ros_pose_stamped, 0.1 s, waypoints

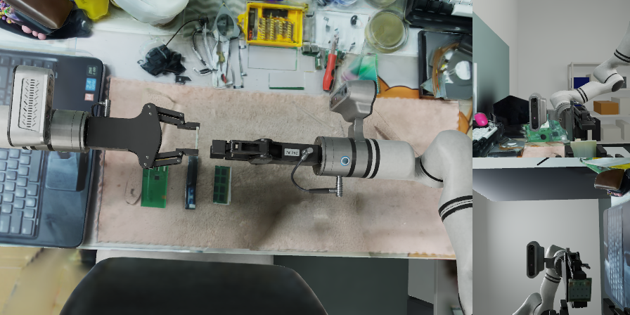R 253 -32 205, 1 100 0, 0 0 -100, 46. L 265 13 207, 0 -100 0, -100 0 0, 30. Camera 156 11 862, 13 -10 -99, 4 -99 10
right_pose: {position: {x: 0.2525, y: -0.0324, z: 0.2051}, orientation: {x: -0.706, y: 0.002, z: -0.002, w: 0.708}}
right_gripper: {position: 0.0456}
left_pose: {position: {x: 0.2654, y: 0.0128, z: 0.2067}, orientation: {x: 0.499, y: -0.502, z: 0.498, w: 0.500}}
left_gripper: {position: 0.0301}

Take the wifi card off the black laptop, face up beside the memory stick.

right_pose: {position: {x: 0.2632, y: -0.0225, z: 0.2074}, orientation: {x: -0.706, y: 0.002, z: 0.000, w: 0.708}}
right_gripper: {position: 0.0459}
left_pose: {position: {x: 0.2655, y: 0.0127, z: 0.2067}, orientation: {x: 0.502, y: -0.503, z: 0.497, w: 0.498}}
left_gripper: {position: 0.0237}
